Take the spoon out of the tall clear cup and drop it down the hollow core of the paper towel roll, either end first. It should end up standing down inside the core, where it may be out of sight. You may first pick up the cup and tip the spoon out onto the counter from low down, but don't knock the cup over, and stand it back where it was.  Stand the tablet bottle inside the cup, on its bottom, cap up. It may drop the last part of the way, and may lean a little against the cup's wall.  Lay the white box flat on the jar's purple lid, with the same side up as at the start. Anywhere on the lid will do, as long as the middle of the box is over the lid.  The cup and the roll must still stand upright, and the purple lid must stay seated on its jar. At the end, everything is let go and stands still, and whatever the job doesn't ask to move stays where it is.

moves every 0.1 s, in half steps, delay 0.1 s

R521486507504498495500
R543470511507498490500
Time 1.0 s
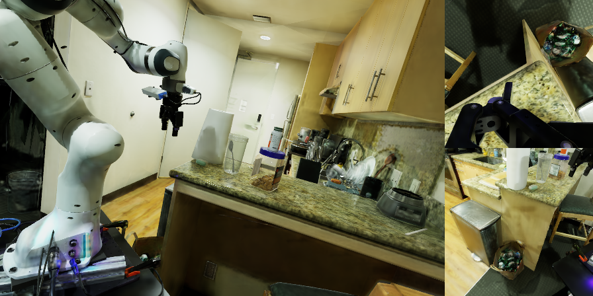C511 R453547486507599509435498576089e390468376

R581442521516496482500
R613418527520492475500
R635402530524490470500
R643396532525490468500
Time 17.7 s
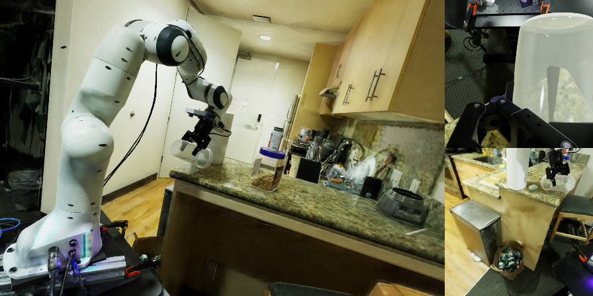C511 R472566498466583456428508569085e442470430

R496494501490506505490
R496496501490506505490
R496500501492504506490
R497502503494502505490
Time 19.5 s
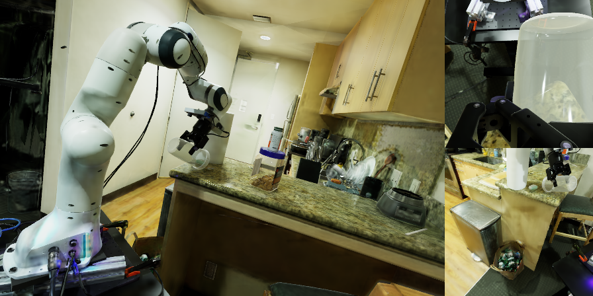C511 R467565495462578451429510570085e442470430

R401506400506500495490
R405508401512498489490
R410510405518498483490
R431506420535496469490
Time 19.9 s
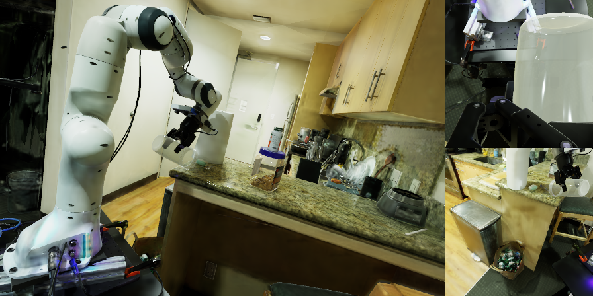C511 R453563483462578451430510571085e428464420

R449502434550494459490
R494496458564488463490
R532492479572482470490
R578492505576474484490
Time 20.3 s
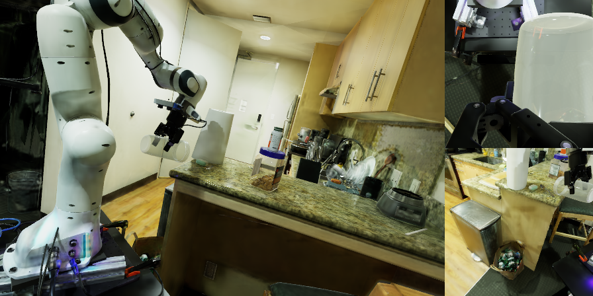C511 R447562478475591468428504570085e407461404

R611496528578468497490
R626500546578462505490
R633502558577458509490
R634502567574456511490
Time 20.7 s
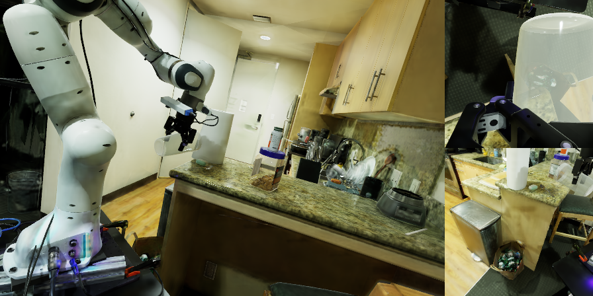C511 R464557482478597508417477551085e401462393

R634502575572456510490
R636500582571456507490
R643498586571458507490
R644502589569464501490
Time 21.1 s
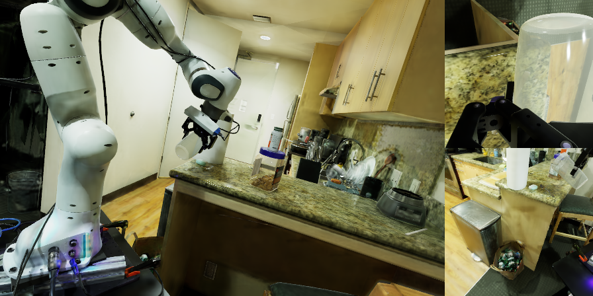C511 R481554491467586538412457520085e413460397

R644506589566468496490
R632512587562478488490
R622514586560486483490
R607518580555498477490
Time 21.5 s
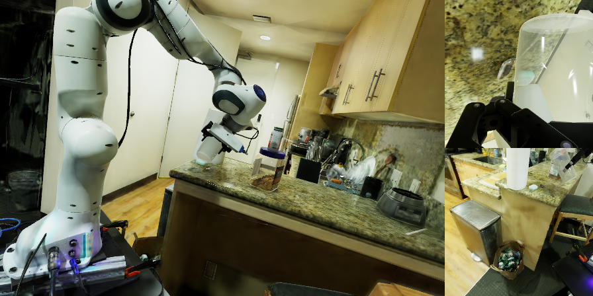C511 R498553501463572559410457497085e426461405

R599522573550506474490
R590526566546518468490
R586530560542526465490
R578536558540536460490
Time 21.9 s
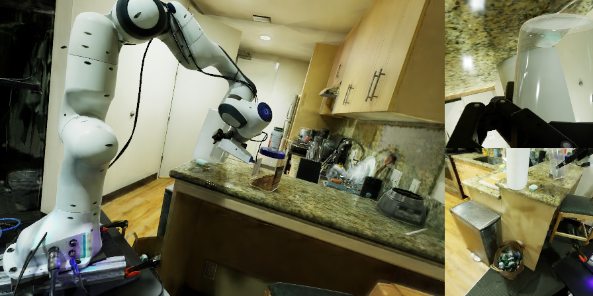C511 R511553513473555579406469489085e434462411

R569544555538544459490
R557554553532548458490
R551560552527550460490
R543568557516542467490
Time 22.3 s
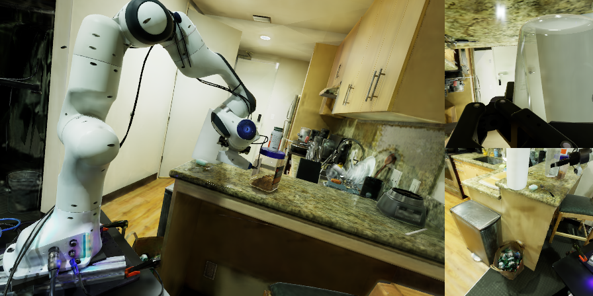C511 R523554525505533594401490509085e437464417

R539574564510532476490
R532576558500520485490
R532574552495512490490
R527570534491508495490
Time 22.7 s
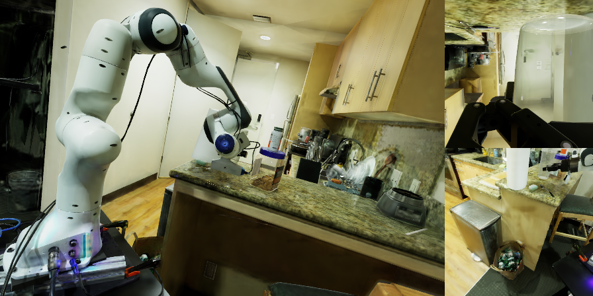C511 R526561535519525595402498520085e440467423

R524566518490506497490
R518554503490504497490
R513544498490504497490
R510534495490504497490
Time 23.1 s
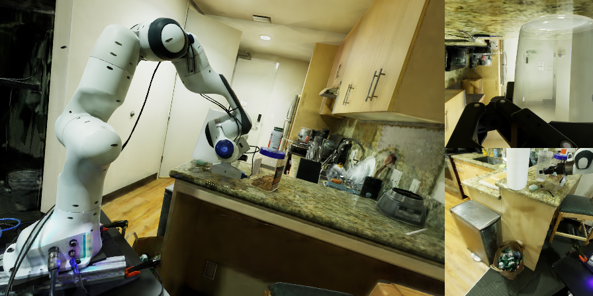C511 R527565538519525595402498521085e443469427

R509528492492504498490
R507528492492504498490
R507530492492504498490
R504528493492504498490
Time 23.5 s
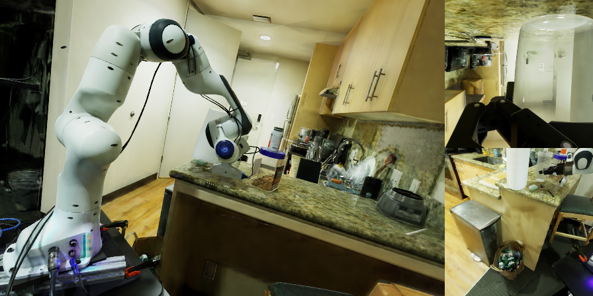C511 R528566538520526594402499521085e444470428

R504520495
R503510497
R503502497
R503502497
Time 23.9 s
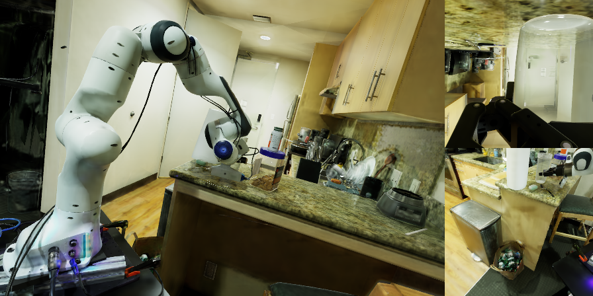C511 R528568537521528593402500522085e444470428

R503502497
R501502498
hold
hold
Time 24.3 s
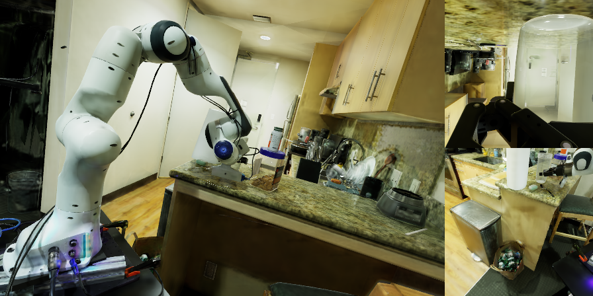C511 R529568537522528593403501523085e444470428

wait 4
R498502499500500500514
hold
hold
hold
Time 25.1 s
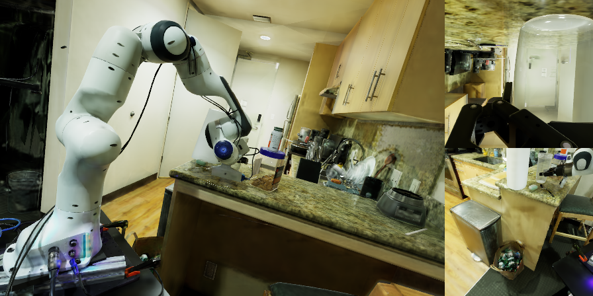C511 R529569537522529593403501523089e445470428

hold
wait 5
R491494482
R483492467
R479486447
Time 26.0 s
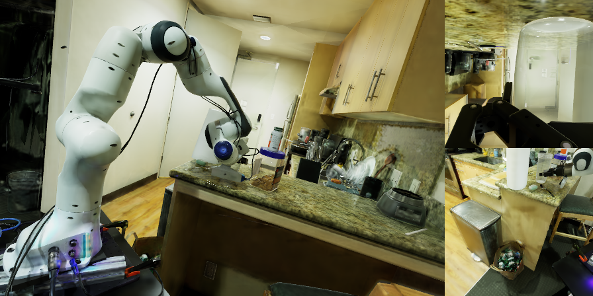C511 R528569537522529593403501523089e444470428

R475478432
R472466422
R469458419
R449452421497490510500
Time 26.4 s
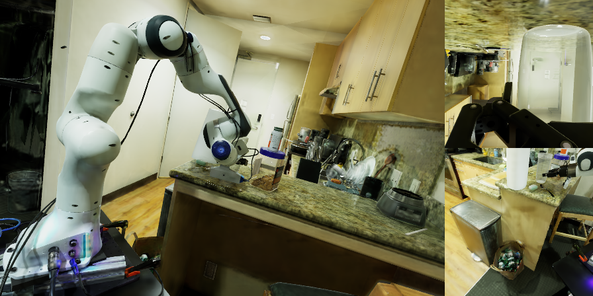C511 R528569530524530592403501525089e442468424

R431448424490482518500
R404456439479476535500
R386466448469472547500
R382478457459478552500
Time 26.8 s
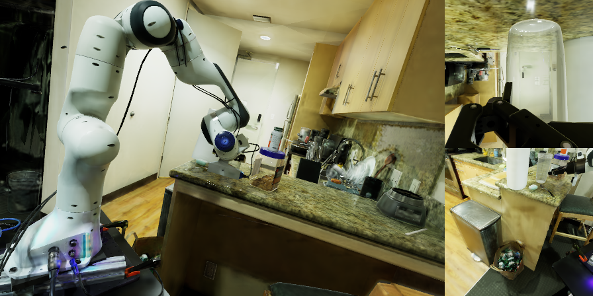C511 R520564521513537592402493516089e435464417

R384488462452484552500
R394494469445496548500
R406498473443504543500
R422500476443512535500
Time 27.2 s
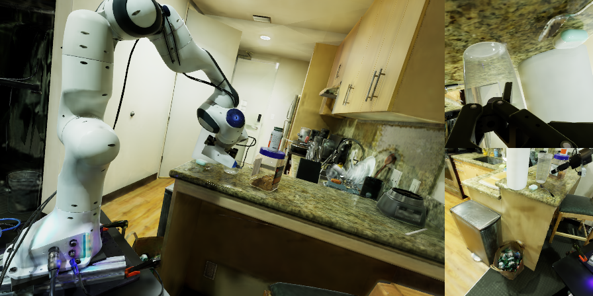C511 R505561518492558581405472511089e428461410

R436500478445518527500
R448502478445524521500
R456502480442528518500
R466500483440534513500
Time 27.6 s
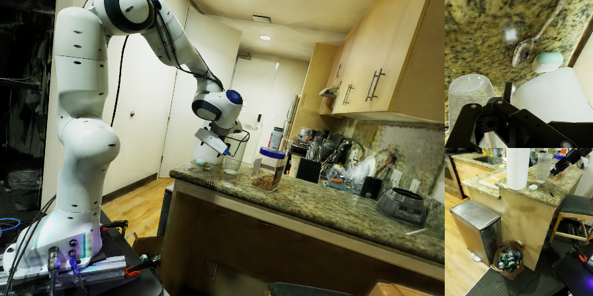C511 R495561516487579560411464528089e422460408

R475498486439538508500
R485496489436544503500
R490498486434546503500
R498498487433548500500
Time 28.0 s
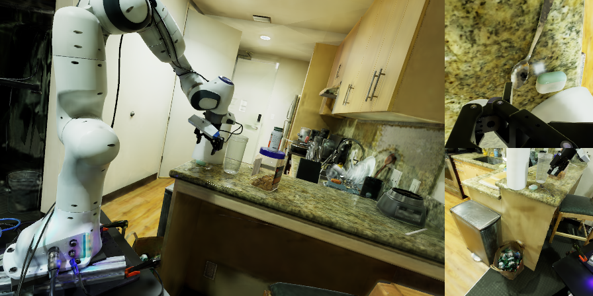C511 R490561516493592539418473550089e420460408

R505502489432550498500
R513504493442544499500
R518506497453536498500
R522508496469524499500
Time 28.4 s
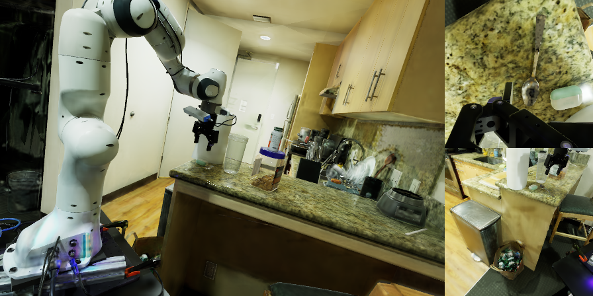C511 R487560515499599511430492571089e422461413

R523506493479516500500
R522504490487512500500
R519502487490510499500
R516500484490508497500
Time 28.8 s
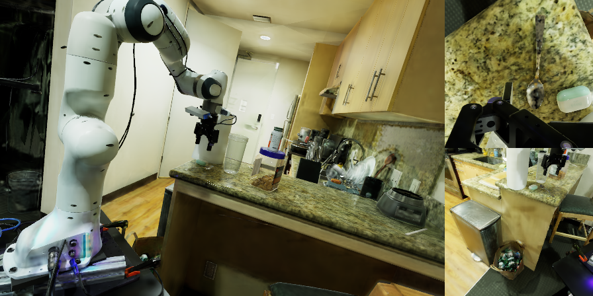C511 R488561516499600504434496575089e426462417

R514500483490506497500
R510500487492504498500
R508502494494504498500
R505502497
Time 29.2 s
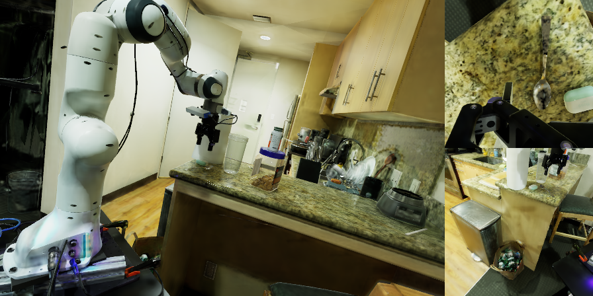C511 R490561514500600500436500577089e427462417

hold
hold
hold
hold
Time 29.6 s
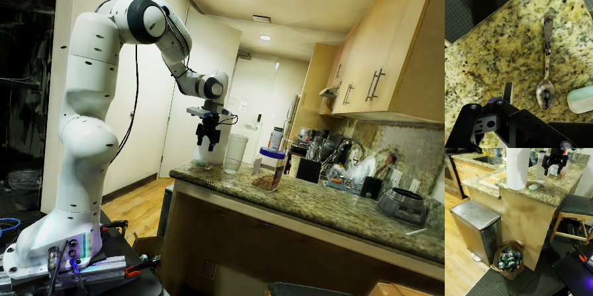C511 R490561514500600499437501578089e427463418

hold
R499524504500498500476
R498550508500496500476
R498582512502496501460
R501606517503494499460
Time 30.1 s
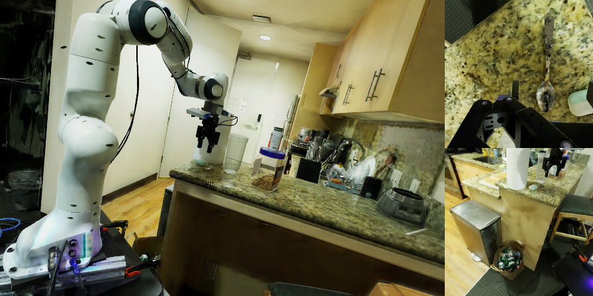C511 R490564515500600499436501577071e429463419

R500606515503496499467
R498596512503496499476
R498576508505498497486
R498558506505498497495
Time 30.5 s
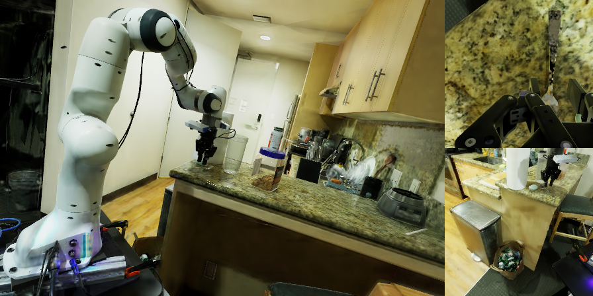C511 R490579516498600498435501576032e434465424

R497540503
R496526501
R496516501504500495468
R496510501504500495468
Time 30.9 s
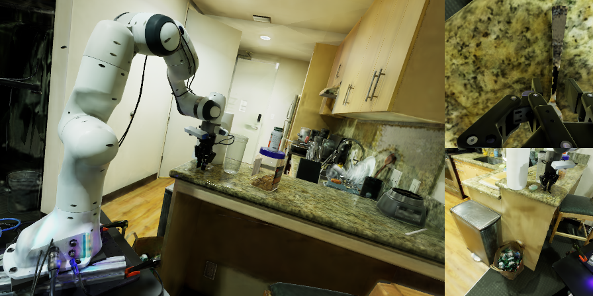C511 R491584517498600498434500576031e436466426

R496506501506500495472
R496506501505500497481
R496506501505500497491
R494506498503500497495
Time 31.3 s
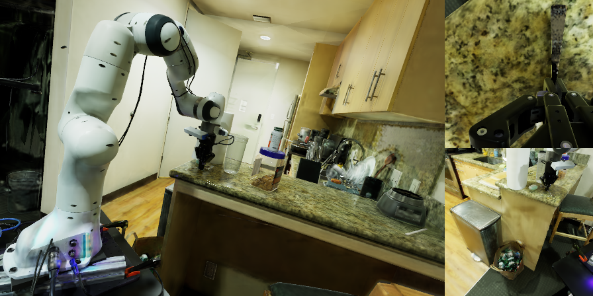C511 R491584517499600499434500575006e436466426

R493506496503500499495
R494506492501502498495
R496506492
R496506492
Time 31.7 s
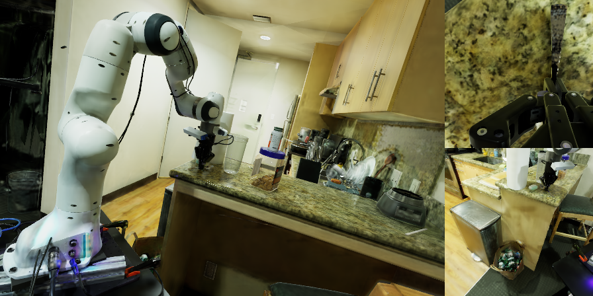C511 R490584518500600500435500576006e435466426

R496506492
R498506493
R497478495500498500495
R499448497
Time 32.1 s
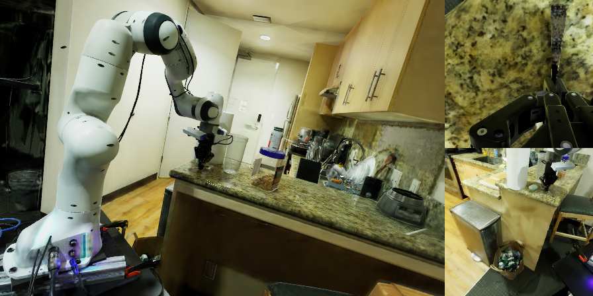C511 R490584517501600500435500576006e435466425

R499400510508494494495
R499352525516492490495
R495316536521486486495
R491300543526484483495
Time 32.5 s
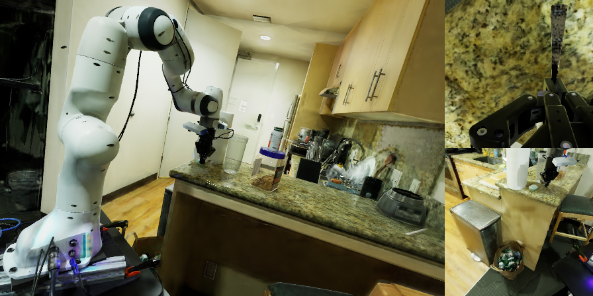C511 R491575519505600505434500575006e431464422

R486298544528482484495
R486304546528482484495
R488310546528480484495
R489314549526480483495
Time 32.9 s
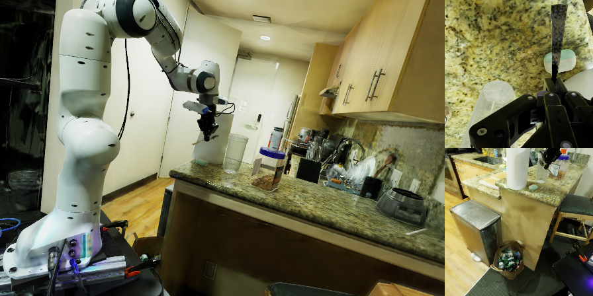C511 R490544527517596522428497570006e420461412

R492318554529480482495
R494322559529480482495
R499334571531478480495
R505346579534478479495
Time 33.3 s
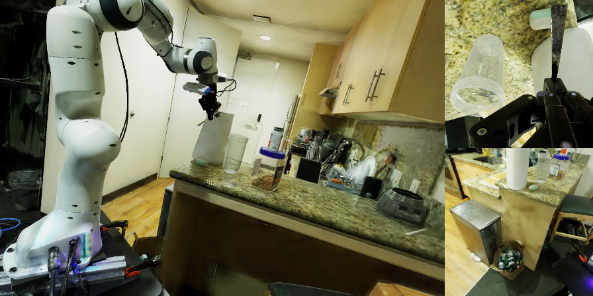C511 R490523533525590535424496564006e415460407

R515364593535476475495
R520376603537476474495
R530394618538474472495
R538408633540472473495
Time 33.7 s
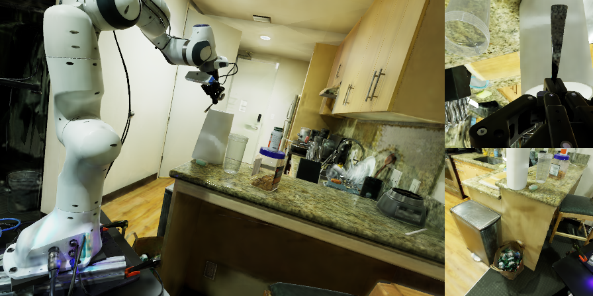C511 R491504544533578553418496557006e414460406

R544430635537474474495
R547448632533476475495
R543462612525480481495
R535468590519484485495
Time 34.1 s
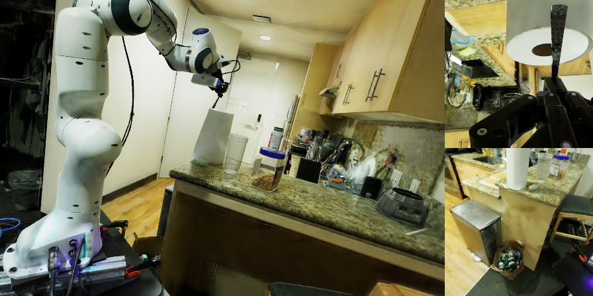C511 R496496560537562570412499547006e419461412

R524470564513488492495
R516468543508492494495
R509468530505494497495
R507468523505494497495
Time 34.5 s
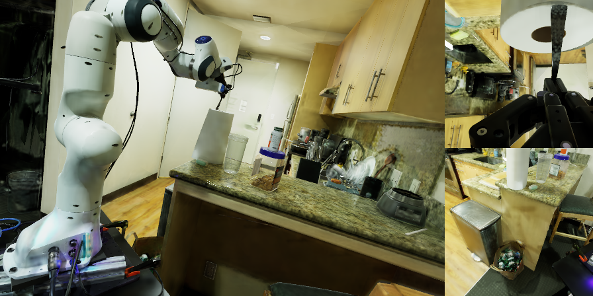C511 R499496567536556574410500544006e424462417

R506470521503494499495
R507474519
R507478517
R507488513
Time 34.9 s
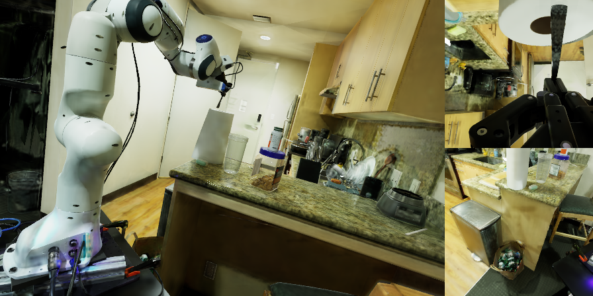C511 R499492569536554576409500542006e424462418

R504496508
hold
hold
R502500494
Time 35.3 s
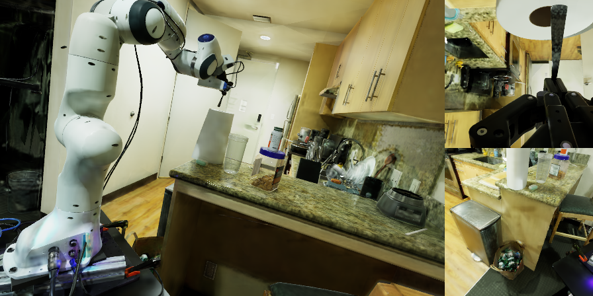C511 R500492570535555576409500541006e425463419

R500500494
R500500494
R497500495
R497500495
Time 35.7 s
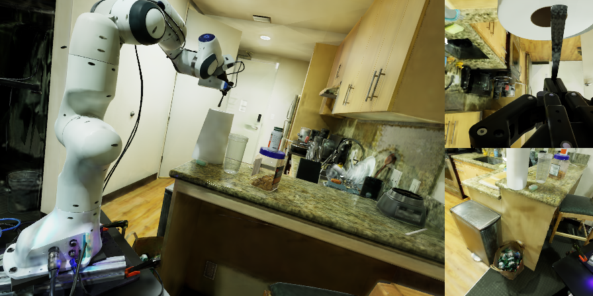C511 R500492570535555576409500541006e426463420

R497500495
R497500495
R497500495
R508498515508502496495
R516494534517502493495
R526496552524502489495
R534506567527502487495
R527528555522500490495
R516542543516500495495
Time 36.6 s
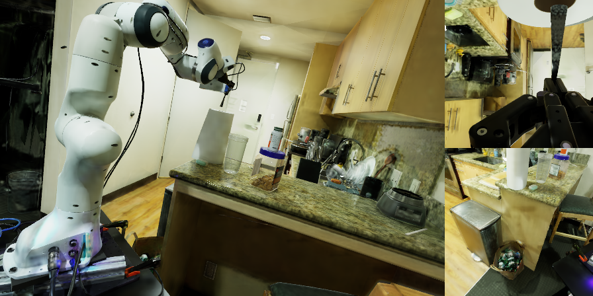C511 R503491574537546580409500542006e428464422

R505552525510500495495
R497556510508500496495
R492562500506500495495
R489564495
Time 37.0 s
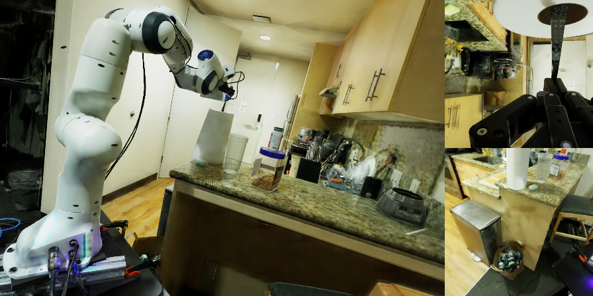C511 R505499578538543582409500542006e432466426

R487560494
R487554494
R488536498
R489520501
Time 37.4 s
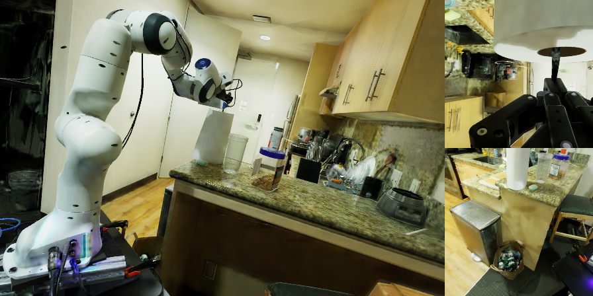C511 R504508576538543582409500542006e432466427

R491508503505500497540
R492504506504500499540
R492504504504500499540
R494506505503500499539
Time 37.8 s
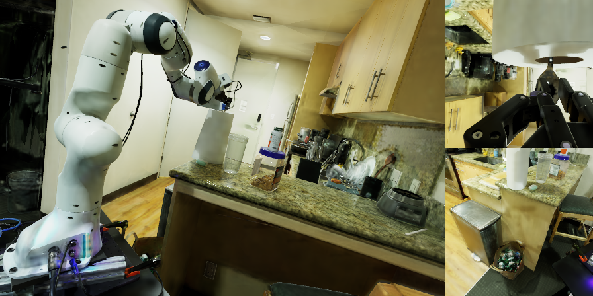C511 R504508576538542582409500542022e432466427

R497506503503500499530
R499504502502500501521
R501502503500500500512
hold
